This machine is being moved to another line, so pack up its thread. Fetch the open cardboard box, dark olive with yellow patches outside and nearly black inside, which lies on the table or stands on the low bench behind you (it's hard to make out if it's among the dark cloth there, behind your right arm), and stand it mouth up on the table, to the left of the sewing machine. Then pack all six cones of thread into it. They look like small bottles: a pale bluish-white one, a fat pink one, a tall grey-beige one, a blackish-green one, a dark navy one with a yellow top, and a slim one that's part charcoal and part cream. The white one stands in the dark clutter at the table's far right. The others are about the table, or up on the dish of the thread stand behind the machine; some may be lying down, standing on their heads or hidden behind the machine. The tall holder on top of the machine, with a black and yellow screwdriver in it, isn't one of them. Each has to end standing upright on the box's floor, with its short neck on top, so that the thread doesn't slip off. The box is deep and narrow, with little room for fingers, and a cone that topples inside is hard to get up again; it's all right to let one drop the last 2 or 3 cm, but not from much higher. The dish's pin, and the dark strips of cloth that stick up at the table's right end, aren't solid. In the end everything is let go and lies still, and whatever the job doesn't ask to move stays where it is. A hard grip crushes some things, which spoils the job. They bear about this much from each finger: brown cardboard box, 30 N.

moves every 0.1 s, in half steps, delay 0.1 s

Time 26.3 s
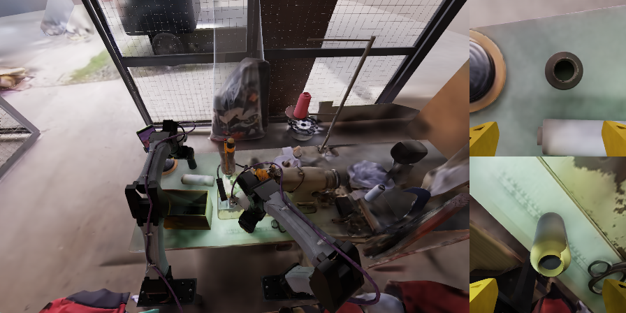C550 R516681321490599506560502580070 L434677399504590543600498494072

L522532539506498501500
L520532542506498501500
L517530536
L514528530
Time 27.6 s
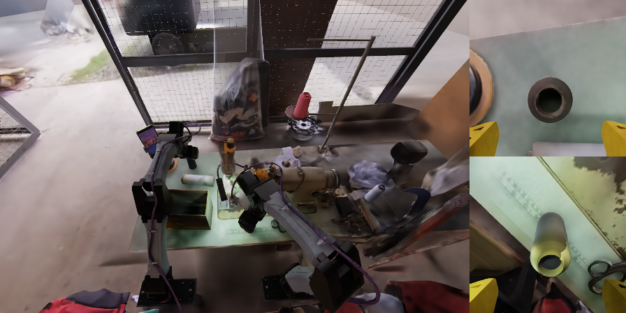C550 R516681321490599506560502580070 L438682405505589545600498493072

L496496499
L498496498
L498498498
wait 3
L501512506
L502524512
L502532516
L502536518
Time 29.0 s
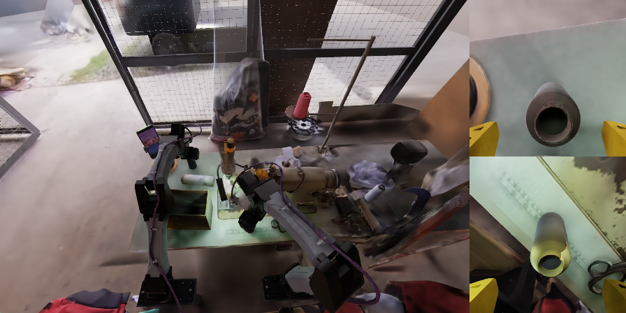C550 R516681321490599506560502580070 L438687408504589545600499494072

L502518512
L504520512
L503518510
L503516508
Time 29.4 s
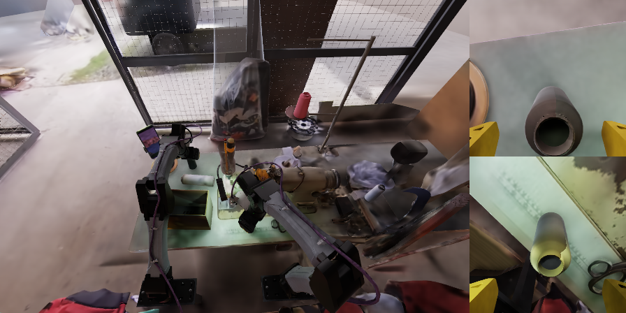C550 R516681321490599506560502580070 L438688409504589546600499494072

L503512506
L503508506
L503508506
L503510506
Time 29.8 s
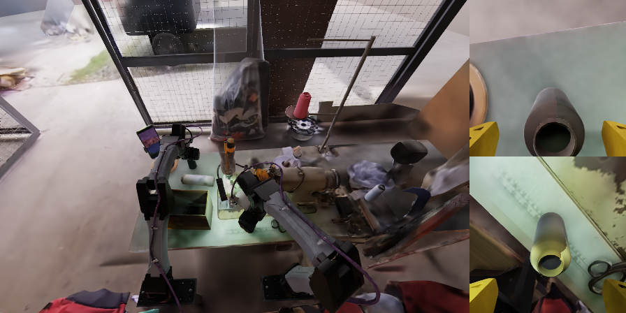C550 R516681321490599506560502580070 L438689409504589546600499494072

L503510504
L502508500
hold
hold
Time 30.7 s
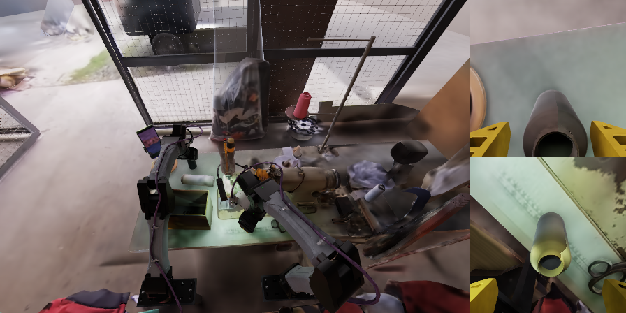C550 R516681321490599506560502580070 L438690410504589546600499494046

L501502496498500500461
L501502496498500500462
L501502496498500500462
L501502496
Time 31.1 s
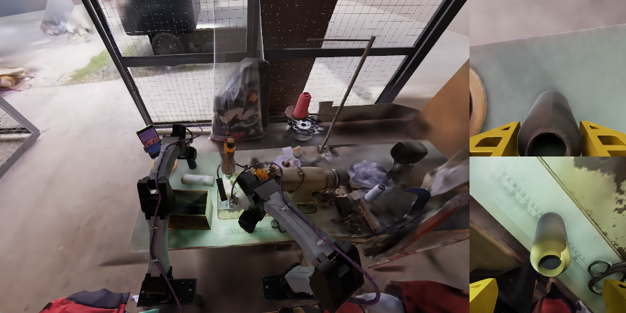C550 R516681321490599506560502580070 L438690410504589546600499494038

L501502496
L501488496
L501476496
L500452484
L498434474498498498490
L496422452
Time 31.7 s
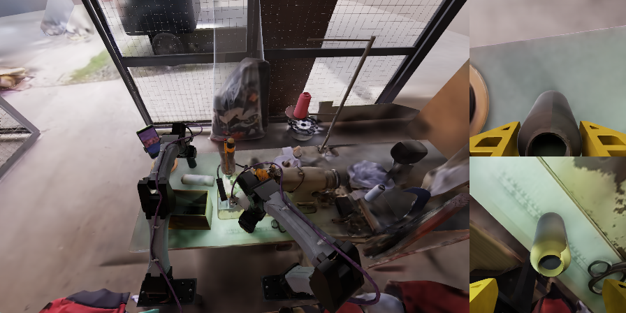C550 R516681321490599506560502580070 L438687410504589545600499494038

L493404436
L492394424500498500490
L491378418
L491372420508496501490
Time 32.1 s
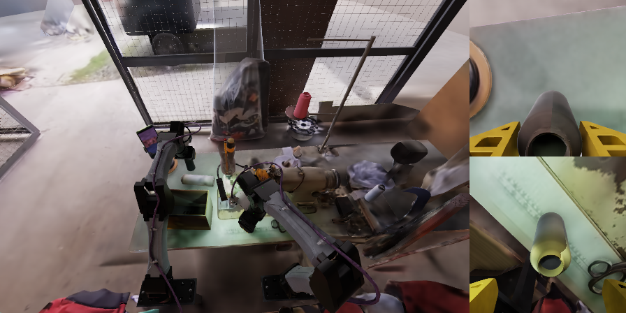C550 R516681321490599506560502580070 L438681402504591540600498495038

L489384419506496499490
L488398415504496499490
L486410413
L486414409504496499490
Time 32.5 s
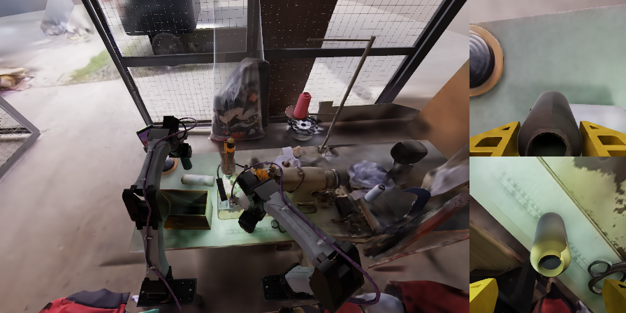C550 R516681321490599506560502580070 L438667393504591542600498496038

L486412409506496501490
L486410409508496501490
L485410407508494501490
L485416405508494501490
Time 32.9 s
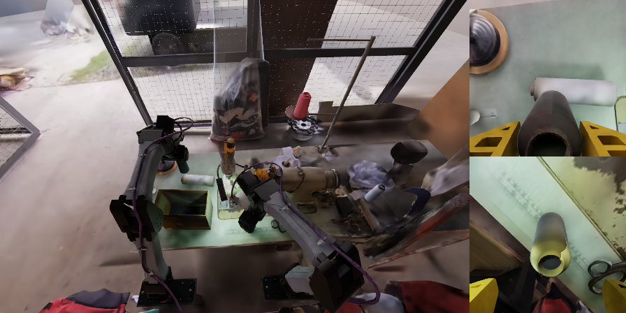C550 R516681321490599506560502580070 L438657381504591542600498496038

L485424403506494501490
L482432399506494501490
L482436397506494499490
L482446396506494499490
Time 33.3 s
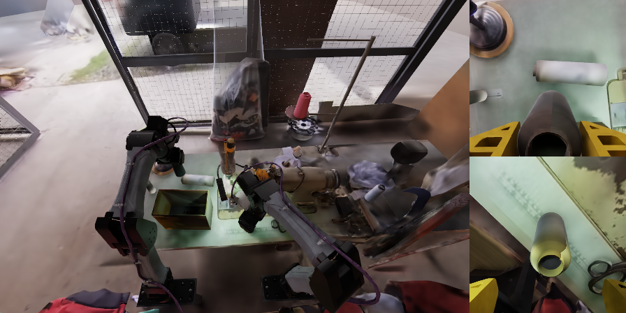C550 R516681321490599506560502580070 L438648369503590544600498497038

L480452396506494499490
L481466406504494499490
L482474416504494499490
L484484429504494499490
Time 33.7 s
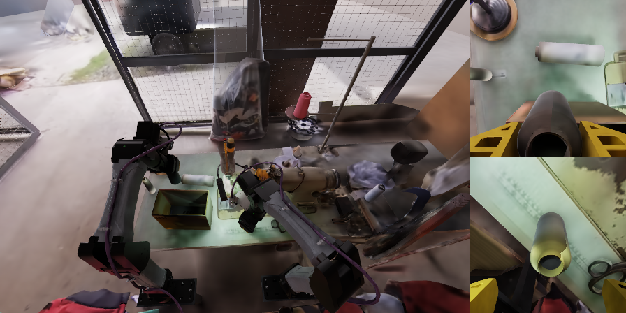C550 R516681321490599506560502580070 L437643356502589545600498498038

L485490435504494499490
L485492446504494499490
L485490452506496501490
L486488459506496501490
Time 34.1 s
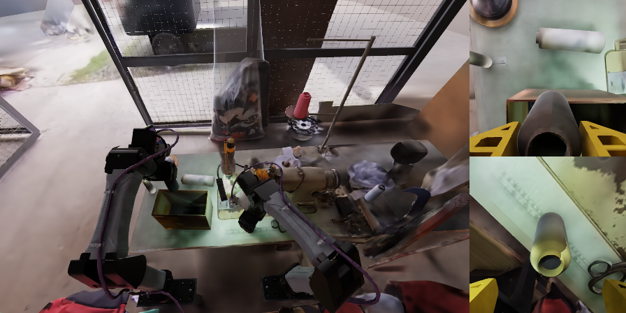C550 R516681321490599506560502580070 L436643348502590544600498499038

L487488463506496501490
L487488467506496501490
L487490465506496501490
L485490466506496501490
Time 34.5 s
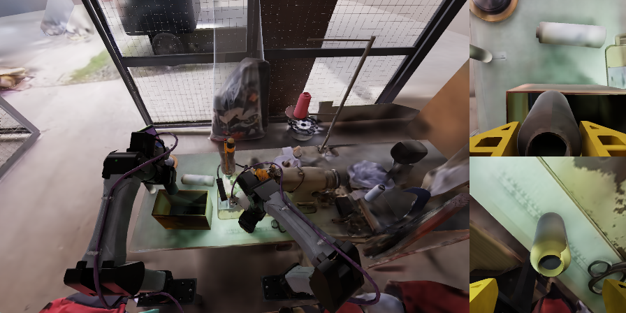C550 R516681321490599506560502580070 L436643345502590544600498499038

L485490464506496501490
L486488472508496501490
L487488476506496501490
L487486482508496501490
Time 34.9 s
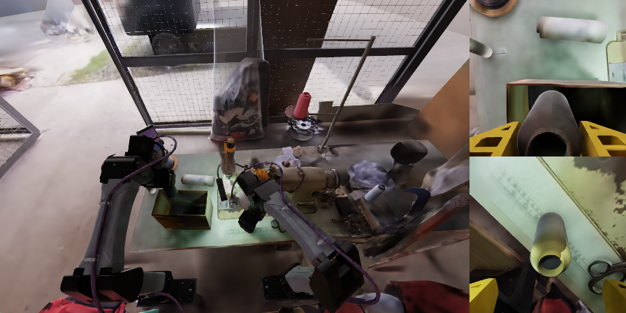C550 R516681321490599506560502580070 L436644342502590543600498500038

L488488484506496501490
L488488484506496501490
L488488484506496501490
L490488487506498501490
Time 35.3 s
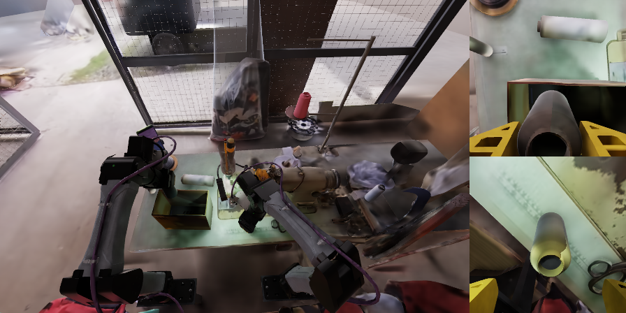C550 R516681321490599506560502580070 L435644342502590544600498501038

L495490493
hold
hold
L499504504
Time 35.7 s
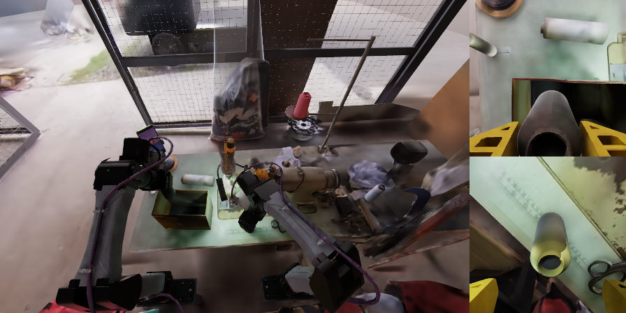C550 R516681321490599506560502580070 L434642340501589546600498502038

L499502504
L501502504
L501500504
L501500504
L501500504
L501500504
hold
L500506502
R500502502 L500512502
R498514502 L500520500
R497526505 L500522500502498502490
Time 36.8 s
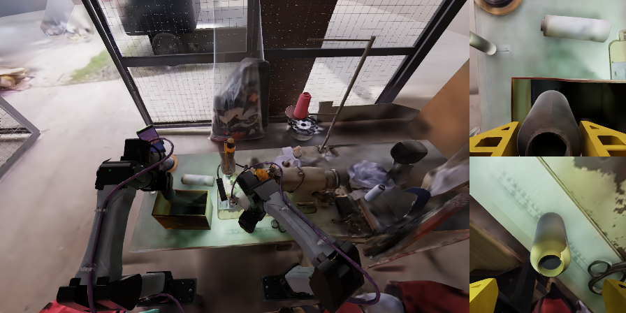C550 R516681321490599506560502580070 L434644340501590544600498501038

R498534502 L500520500
R497538505 L500516500508498501490
R495532505 L502520502508498501490
R495530507 L503524504508500501490
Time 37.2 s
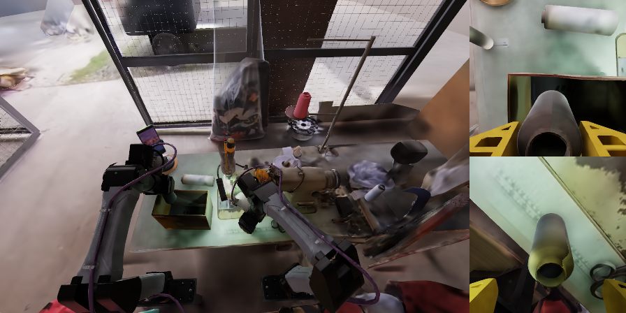C550 R516684321490599506560502580070 L434650339500591542600499502038

R497530505 L503538506508500501490
R496532503 L503548510510498499490
R496534503 L504558512510500499490
R496534503 L502558516512500498490
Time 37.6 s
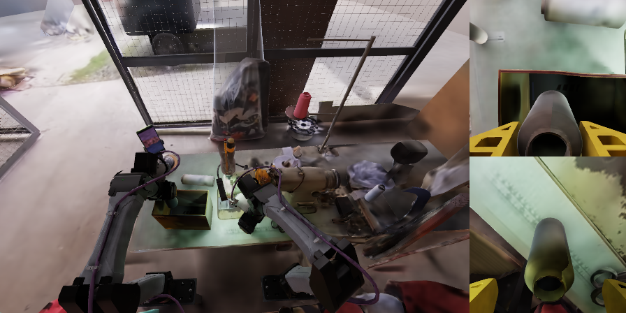C550 R515686321489599507560501580070 L434660338500591541600500502038

R496528501 L503560520512500500490
R498522500 L505558522514500500490
R498516500 L505550522514500500490
R500516498 L503540524514500500490
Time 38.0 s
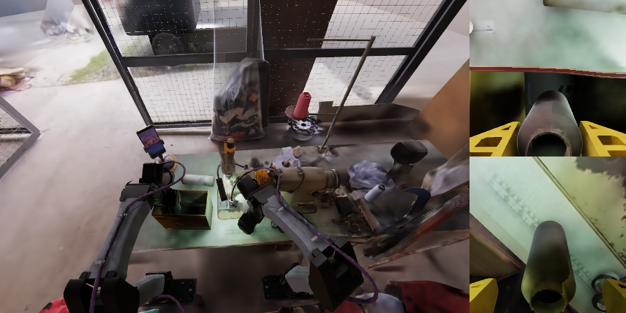C550 R515688322489599507560501580070 L434674338500592540600500502038

R500516498 L503526524514498500490
R500516498 L503520522514498500490
R500514498 L502518518512498498490
R500510498 L504516514510500499490
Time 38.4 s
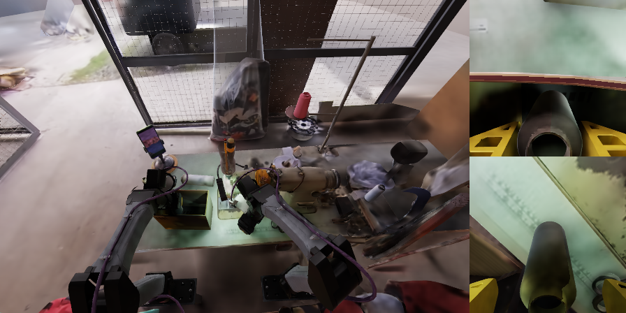C550 R515689322490599506560502580070 L433681340499591542600500502038

L504512512508500499490
L506508511508500499490
L505508509506500499490
L505510507
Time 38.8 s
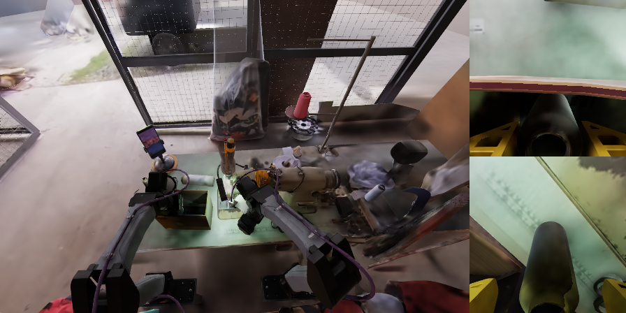C550 R515690321490599505560502580070 L433684341499590544600500502038

L505512505
L503516506
L503510506
L503504506
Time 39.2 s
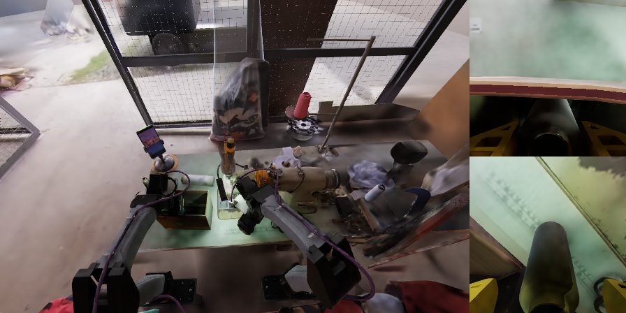C550 R515690321490599505560502580070 L433686341499589545600500502038

L505500507
L505500505
L505502503
L504502501
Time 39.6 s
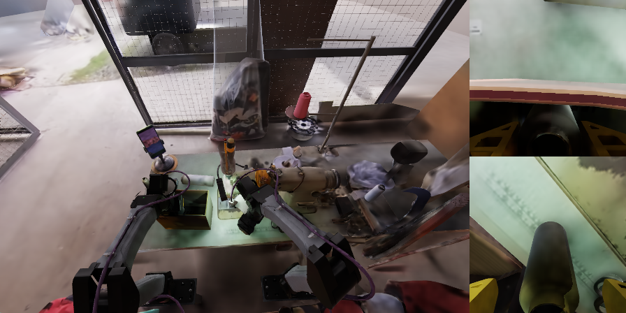C550 R515690321490599505560502580070 L433686341499589546600500502038

L504504501
L504504499
L504502499
L504502499
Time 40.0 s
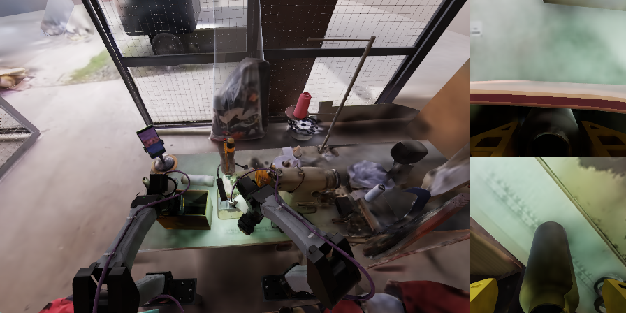C550 R515690321490599505560502580070 L433686342499589546600500502038

hold
hold
hold
hold
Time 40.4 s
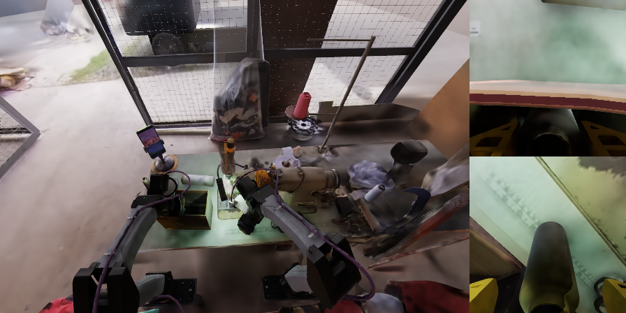C550 R515690321490599505560502580070 L434687342499589546600500502038

R500500498500500500460 L500500500500500498514
R500500498500500500460 L500500500500500498508
R500498500500500500460 L500500500500500500507
R500498500500500500464
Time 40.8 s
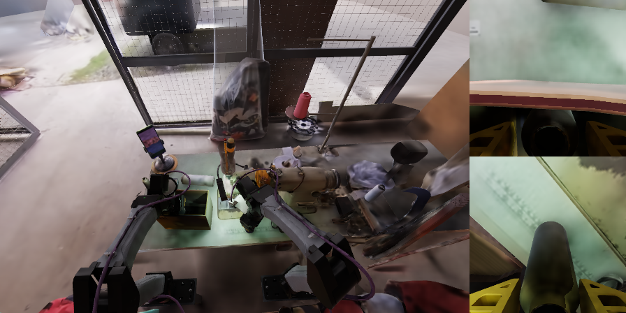C550 R515690321490599505560502580036 L434687342499589546600500502047

R500498500500500500464
R500498500502500500464
L500492500
L500484500
R504476497500502502490 L500452498
R507454493501504504490 L499420496
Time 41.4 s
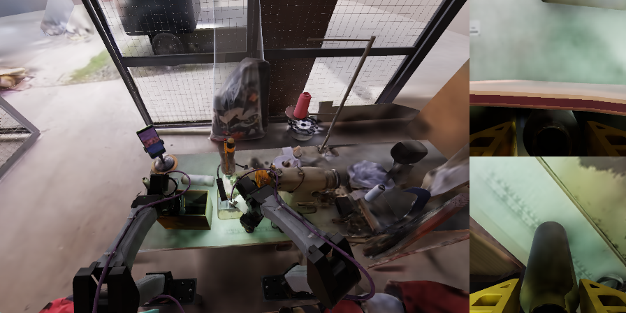C550 R515690321490599505560502580036 L434686342499589546600500502046

R514420484500512514490 L499392492
R519386475500522526490 L499386480
R506372471496528533490 L491410477492500499500
R493378467491532536490 L479434481490498497500
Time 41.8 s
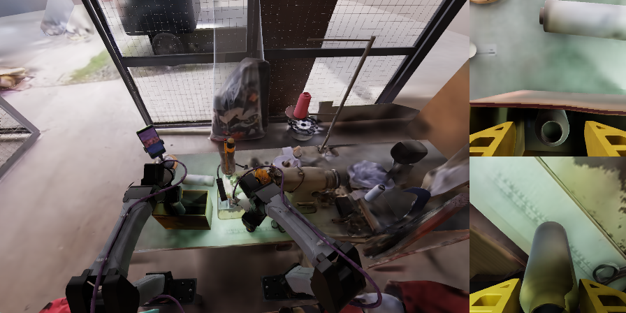C550 R517682320486599507564504576036 L434670345499586550600500502046

R483404464484526532490 L476460483488498498500
R471414464480528529490 L463482497486500498516
R463412463480528529490 L459490508485504496516
R455412468484528528490 L457490514489506495510
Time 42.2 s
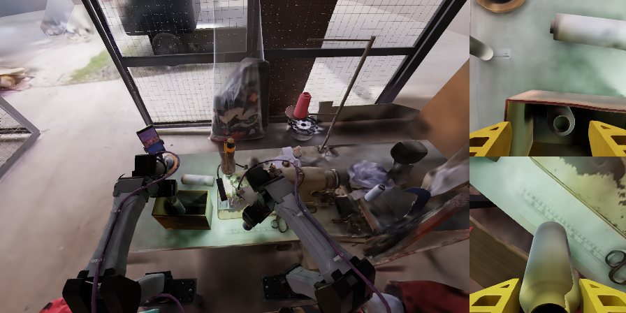C550 R514668318475597507573515566036 L429663346497587549600500506057

R445416469481526527490 L453492523492506497500
R437422470479526525490 L447496527494508497500
R452442476481520521490 L462498519494508497500
R449442481483520521490 L456506520494508497500
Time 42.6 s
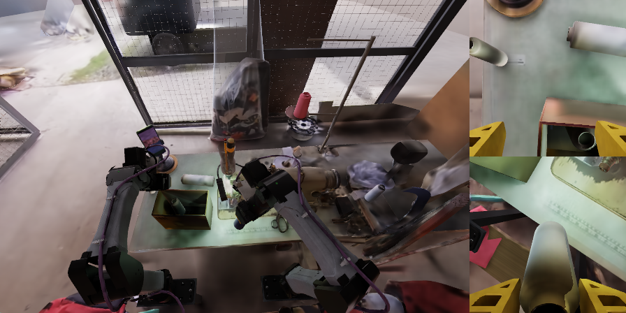C550 R507656315466594505579526556036 L420663352497589546600499508062

R443440482483522521490 L453510525495510497500
R425428484483522521490 L438518533495508497500
R419426487483524523490 L432528533495508497500
R420432491483528521490 L436532535496510499500
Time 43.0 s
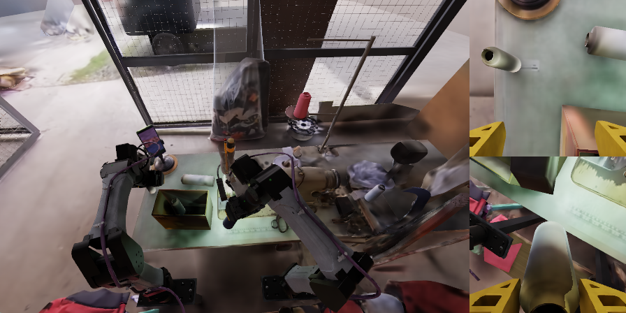C550 R498649314460592503582534547036 L411667356498591542600498509062

R421438495482530517490 L436528537500512500500
R418446505484532514490 L444522536502512500500
R418452517487534512490 L450518531504512499500
R423470529495536507490 L459514526504512499500
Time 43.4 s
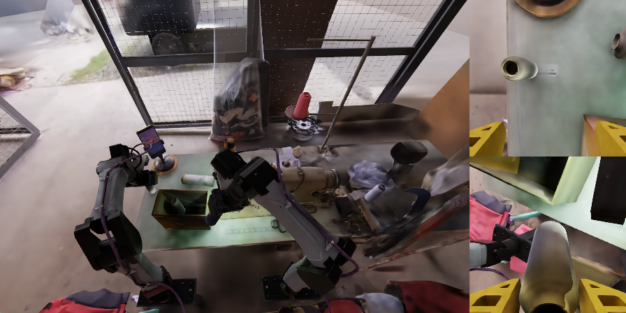C550 R484641314455589503584541534036 L401674361499592539600498508062

R429482540502538502490 L467512523504510501500
R441492542510538497490 L472508520504510501500
R448496547516536496490 L476506517504508499500
R458496546518534498490 L476504515506508499500
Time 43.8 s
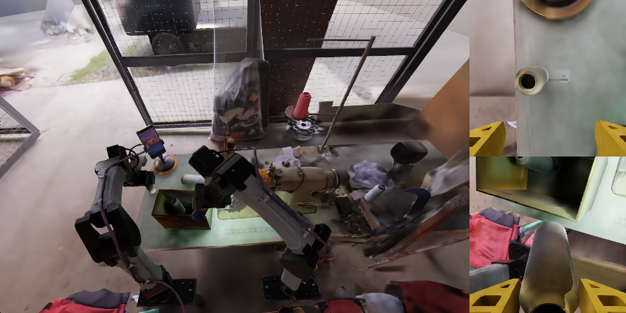C550 R473641317458590507589540521036 L397678363499593538600499507062

R462494546520530499490 L478502515506506499500
R467490543522526501490 L480502513504506499500
R469488541522522501490 L482504513504508497500
R473486536521520503490 L482504513504508497500
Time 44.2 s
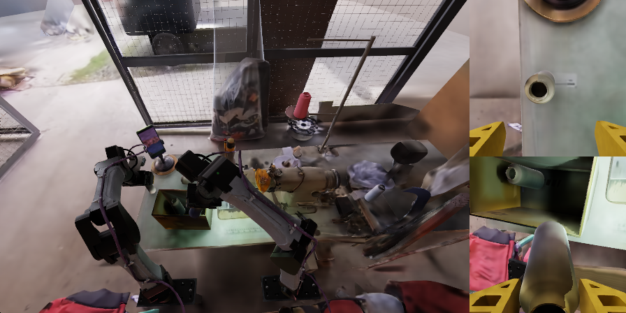C550 R468644320465592516593534511036 L394679364499592538600499506062

R475486536519518504490 L481504511504506497500
R476486533519516504490 L485500510504506499500
R474486534519514506490 L491496509504506499500
R474486532519512506490 L493492507504506499500
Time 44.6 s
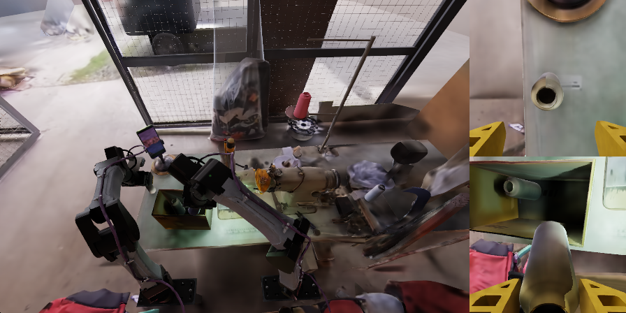C550 R466646322469592522595530506036 L392681365499592538600499506062

R474486530519512504490 L493492505504506497500
R479486527517510504490 L493494505504506497500
R483482524515508506490 L493494505504506497500
R489480524513506506490 L494496503
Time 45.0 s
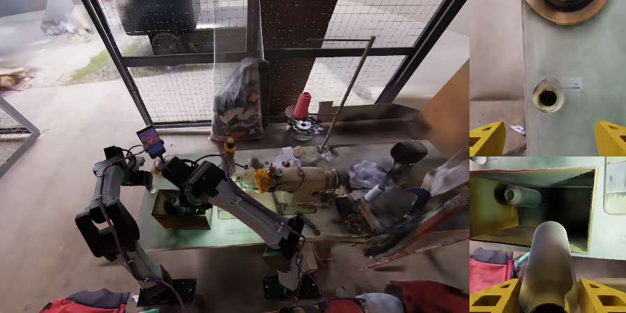C550 R463647323471592526596529504036 L392681366499592539600499505062

R491478523513506508490
R491478521511504509490
R491478519511504509490
R492480517509502507490
